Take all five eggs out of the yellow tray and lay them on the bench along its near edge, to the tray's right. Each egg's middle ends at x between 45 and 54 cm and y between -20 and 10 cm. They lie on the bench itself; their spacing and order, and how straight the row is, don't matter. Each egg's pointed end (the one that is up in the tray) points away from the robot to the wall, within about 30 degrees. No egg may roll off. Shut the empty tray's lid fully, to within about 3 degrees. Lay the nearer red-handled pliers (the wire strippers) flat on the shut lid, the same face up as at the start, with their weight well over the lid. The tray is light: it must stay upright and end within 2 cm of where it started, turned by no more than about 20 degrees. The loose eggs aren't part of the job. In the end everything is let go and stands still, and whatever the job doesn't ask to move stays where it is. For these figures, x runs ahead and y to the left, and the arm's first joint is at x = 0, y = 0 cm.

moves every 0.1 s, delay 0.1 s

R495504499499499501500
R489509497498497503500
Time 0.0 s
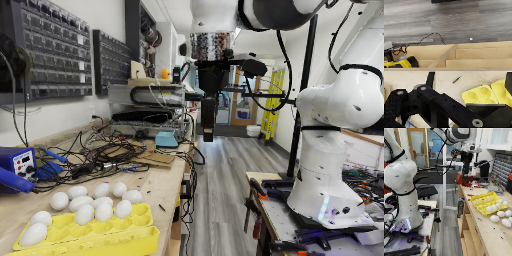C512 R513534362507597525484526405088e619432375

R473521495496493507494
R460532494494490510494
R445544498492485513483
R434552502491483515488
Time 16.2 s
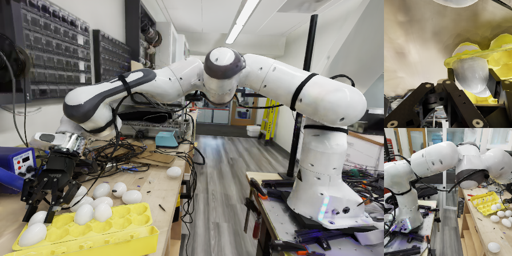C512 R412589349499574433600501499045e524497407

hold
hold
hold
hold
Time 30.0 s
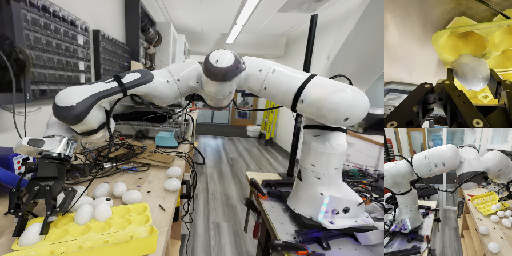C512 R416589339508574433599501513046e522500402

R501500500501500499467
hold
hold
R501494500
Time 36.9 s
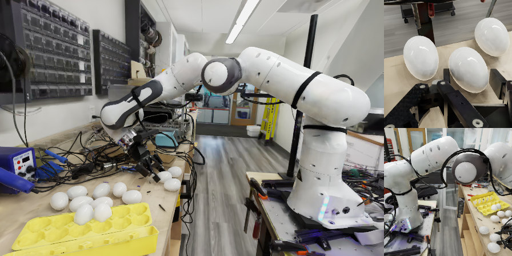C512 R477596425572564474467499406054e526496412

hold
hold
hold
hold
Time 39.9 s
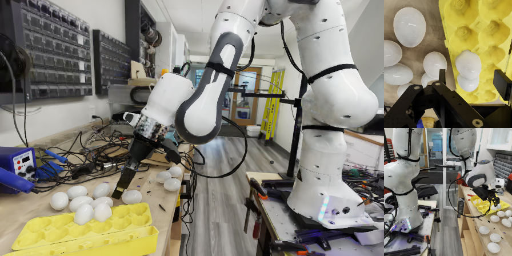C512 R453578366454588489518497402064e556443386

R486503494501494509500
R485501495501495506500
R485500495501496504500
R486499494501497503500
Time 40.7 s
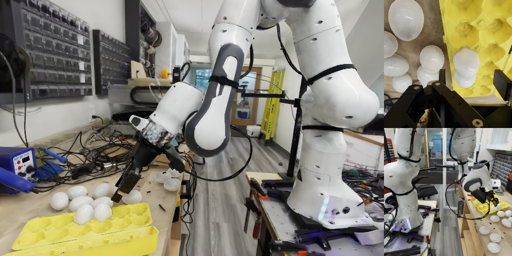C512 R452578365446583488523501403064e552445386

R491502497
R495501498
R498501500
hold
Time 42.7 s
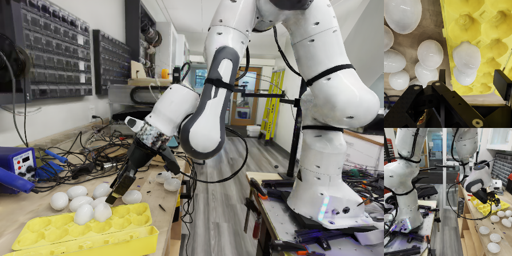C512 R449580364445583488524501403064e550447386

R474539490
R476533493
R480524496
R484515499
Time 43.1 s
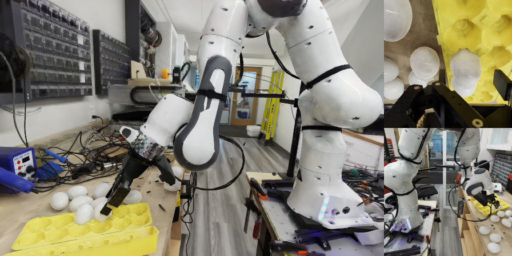C512 R446587362446583488523501403064e545452384

R488509500
R490506499
R491506499
R493506499
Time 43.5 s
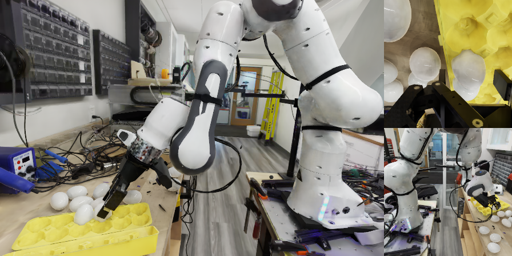C512 R444588362445583488523501403064e542454385

R495506499
R497504499500499500460
R499502499500500500460
R500500499500500500460
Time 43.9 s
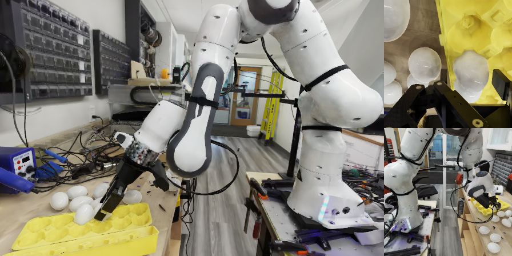C512 R443590362446583488524501403051e541456385

R501498499500500500463
R501498500500500500469
R501498500500500500469
R501498500500500500469
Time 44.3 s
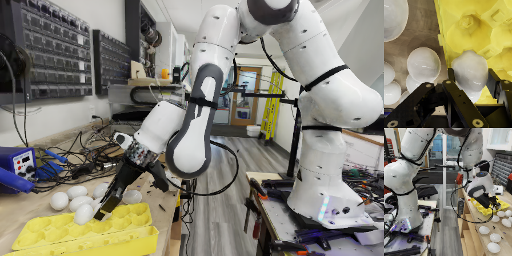C512 R442590362445583488524501403044e540456384

R501498501
R501498501
R501498500
R502498500
R502498500
R502498501
R502498500
R502499500
R502499500
R502499500
R502499500
R502500500
R502500500
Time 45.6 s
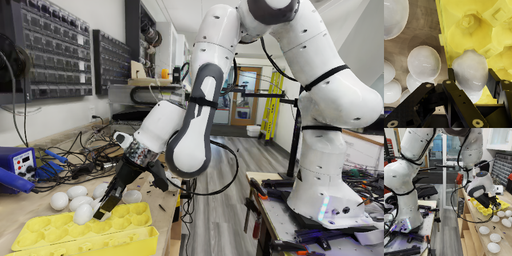C512 R442590362445583488524501403044e541456384

R502500500
R502500500
hold
hold
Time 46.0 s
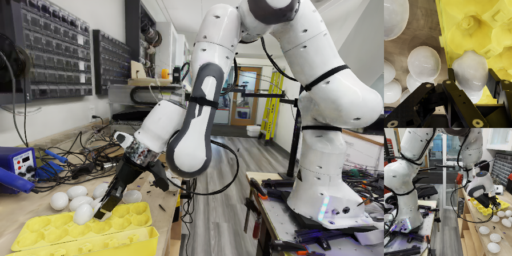C512 R443590362445583488524501403044e541456384

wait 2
R500496500
R500490500
R500479500
R501470500
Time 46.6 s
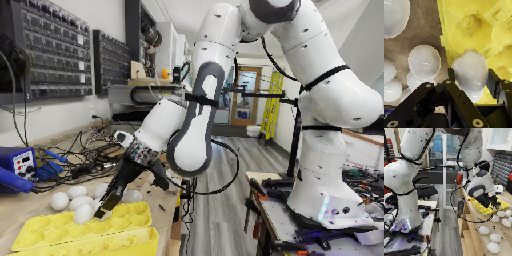C512 R442588362445582488524502403044e543454384

R505462501500501496490
R509458503499502494490
R520461509500504486490
R529466514500506480490
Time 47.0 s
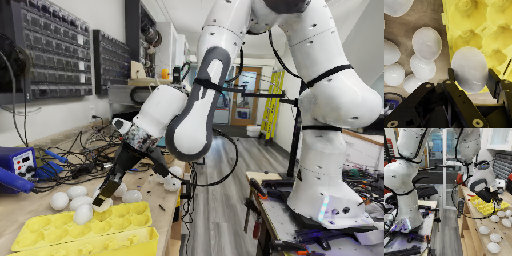C512 R443578362448585488524501403044e550447384

R543476521501509471490
R552484525501512465490
R559493529501514460490
R560498530501516457490
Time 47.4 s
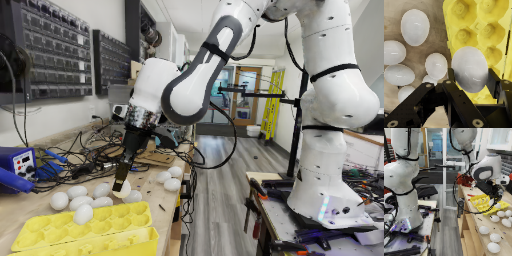C512 R459573369479598493515496401044e561440385

R556509530501516455490
R550519530502516455490
R538532525502516457490
R527545522502515459490
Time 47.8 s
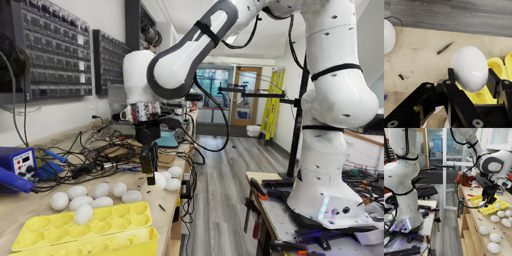C512 R481574377524597494498495400044e560441387

R512554516502513464490
R501558513503510469490
R491554509503507479490
R486547507503505487490
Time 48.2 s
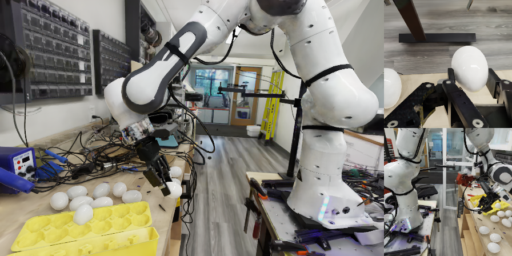C512 R488586381553584490487496401044e546451391

R485533505503503493490
R487521505504502496490
R488511505504501497490
R489507505504501498490
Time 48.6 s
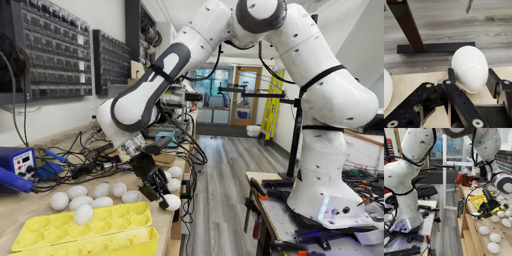C512 R487594380557581489485497401044e539459392

R490506505504501499490
R491507506504501499490
R492508506504501499490
R492508506504501499490
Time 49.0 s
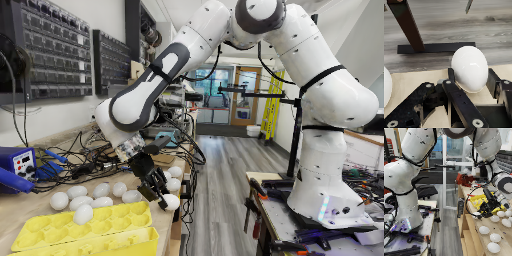C512 R487593381557581489485498401044e538459392

R493507505503501499490
R495506503
R497504502
R498502501
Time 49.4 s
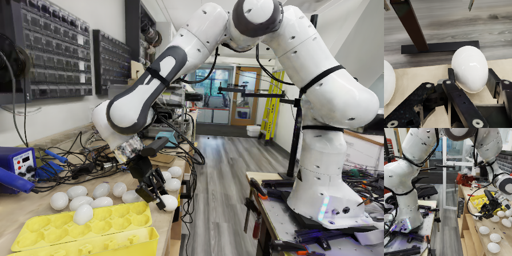C512 R485595382558581491484500401044e537461392

hold
hold
R501499500500500500514
R501499500500500500511
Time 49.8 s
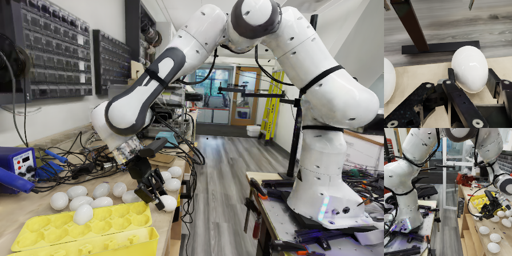C512 R484595382558581491484501401044e536462392

R501499499500500500511
hold
hold
hold
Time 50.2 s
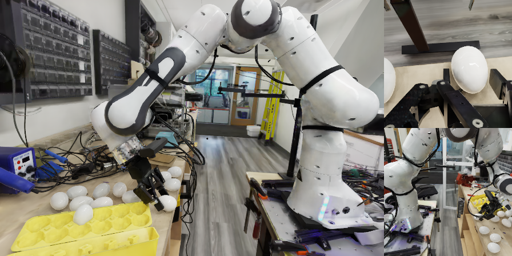C512 R485595382558581491484501401055e536461392

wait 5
R501493500
R501486500
R501472500
R500459500
R496450498499499504500
R492446495498498507500
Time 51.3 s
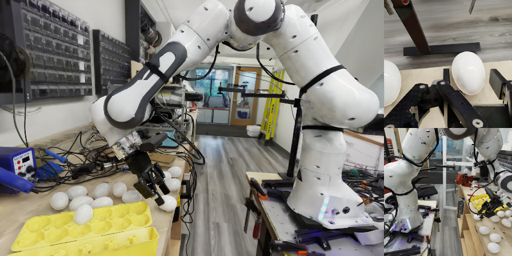C512 R484588383558581492484502401055e539458391

R484453489497496515505
R479462483496493521505
R469477477495490530509
R461489473494488536500
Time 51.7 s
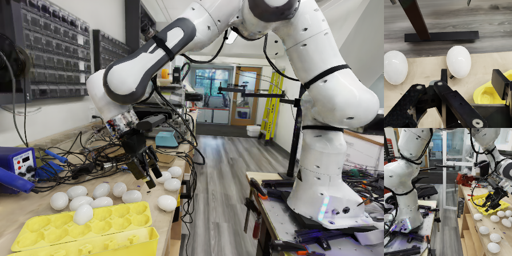C512 R475575380544590494489499401060e546451389

R455497470494486541500
R451500469494484543500
R450503469495483545500
R451504471495483546500
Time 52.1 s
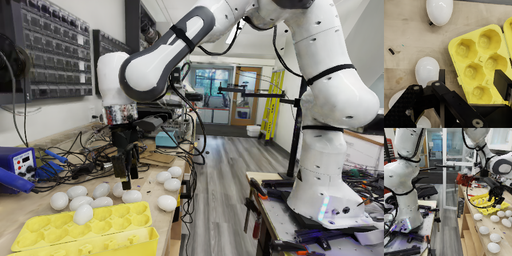C512 R457575370503600493504493400065e552445387

R457506475496484544500
R463508479497485542500
R472510485497486537500
R478512490498487533500
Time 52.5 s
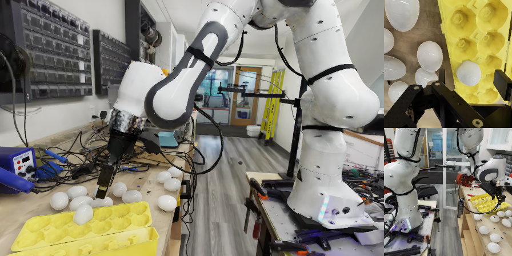C512 R443577362461591488521496402065e551446387

R486510496498490526500
R491506500499492520500
R495502501500494513500
R496498501500496508500
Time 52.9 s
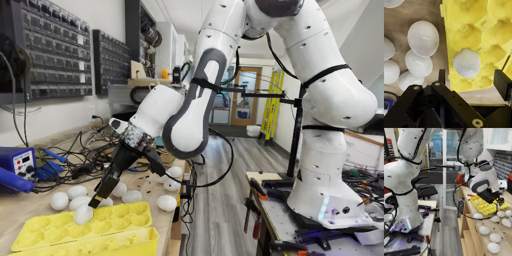C512 R440581361444581483528499404065e545451390

R498495500500497505500
R499494500500497504500
R499495501501498503500
R499496503501498503500
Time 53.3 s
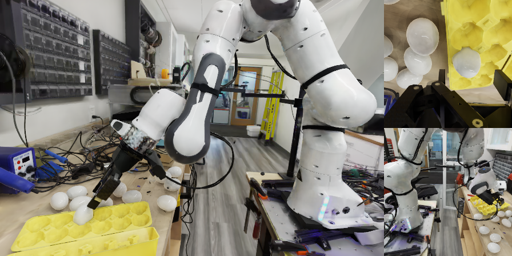C512 R439580360443580482529500404065e544453391

R500497503
R501499502
R502500501
hold
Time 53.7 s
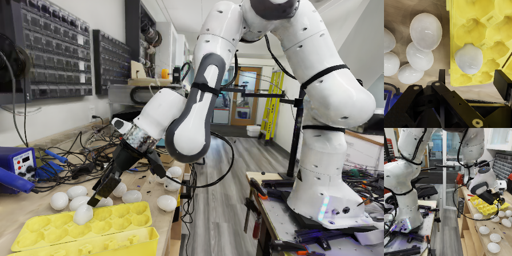C512 R439579361441579482531501405065e544453391

hold
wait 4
R492510495
R484519490
R477527488
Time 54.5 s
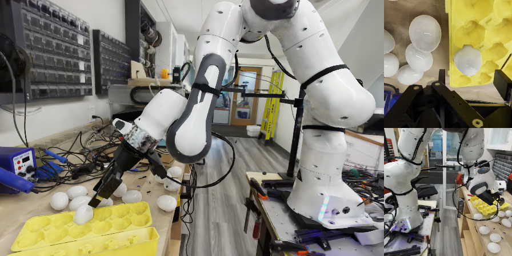C512 R439581360442579482531501405065e543454391

R471532488
R474525492
R479517497
R485509500
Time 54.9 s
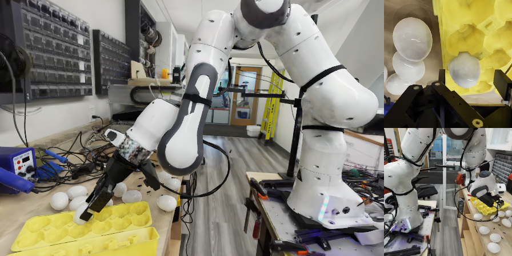C512 R435588357442579481531500405065e538459390

R488503502
R491500502
R492500501
R494501500
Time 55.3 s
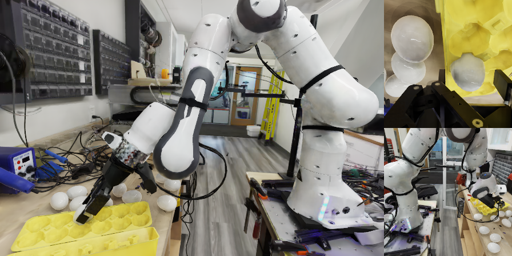C512 R433588358441579481531500405065e537461389

R496502500
R498502500500500500460
R499502501500500500460
R500501501500500500460
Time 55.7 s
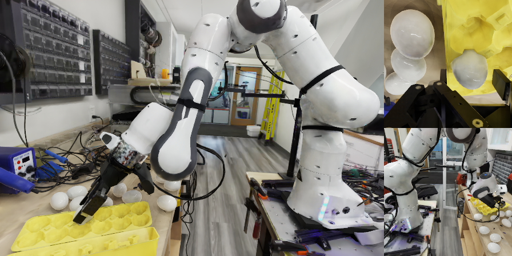C512 R432589357441579482531501405051e536461388

R501500501500500500462
R501500500500500500470
R501499500500500500470
R501495500500500500470
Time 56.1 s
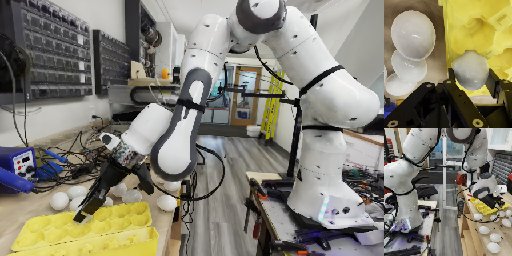C512 R432589358441579482530501405043e536461388

R501490500
R501479500
R501468500
R506458503500500497490
R512453505500501494490
R527457516501504485490
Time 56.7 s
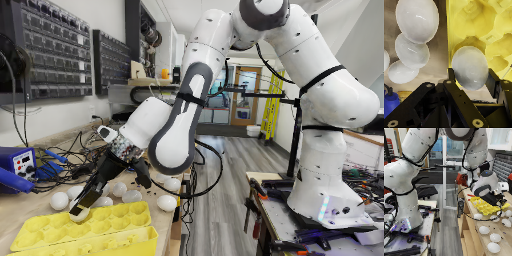C512 R429581358440578482531502405043e540457389

R541462526501507477490
R559473540503510467490
R571480550504513461490
R582489559505515455490
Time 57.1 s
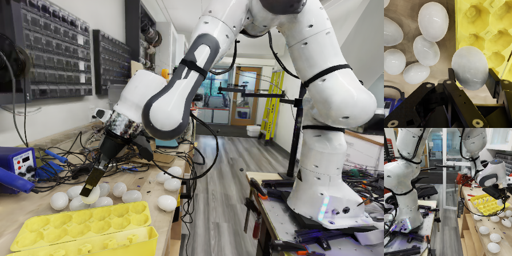C512 R439574367463592487525496403043e550448390

R586494563505516452490
R581505563506517451490
R574514562506518450490
R560527553506517453490
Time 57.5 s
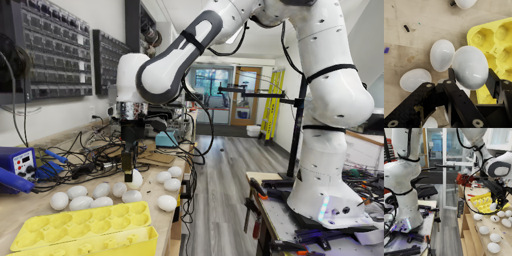C512 R461574382504600493511492401043e556443391

R547539546507516455490
R530547534507513462490
R517551524507511467490
R506545515506508477490
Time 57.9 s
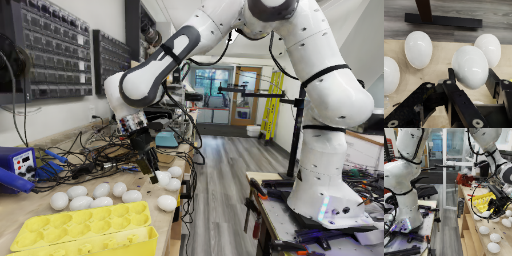C512 R478585395547588492493494400043e544454396

R500536509506505484490
R497522508506503491490
R497509508506502494490
R499500508505502496490
